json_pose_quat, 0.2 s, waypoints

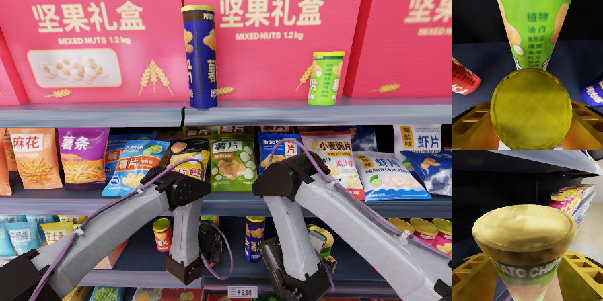R 328 -239 -141, 71 -68 -17, -70 -72 -2, 69. L 436 104 -243, 85 0 -52, 0 -100 -1, 63. Camera -132 -6 385, 91 5 -40, 4 -100 -2
{"right": {"position": [0.328, -0.239, -0.141], "rotation": [0.236, 0.707, -0.292, 0.599], "gripper": 0.069}, "left": {"position": [0.436, 0.104, -0.243], "rotation": [0.005, -0.873, 0.005, -0.487], "gripper": 0.063}}

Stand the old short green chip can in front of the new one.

{"right": {"position": [0.332, -0.203, -0.145], "rotation": [0.224, 0.710, -0.253, 0.617], "gripper": 0.058}, "left": {"position": [0.439, 0.103, -0.224], "rotation": [0.002, -0.870, 0.002, -0.493], "gripper": 0.055}}
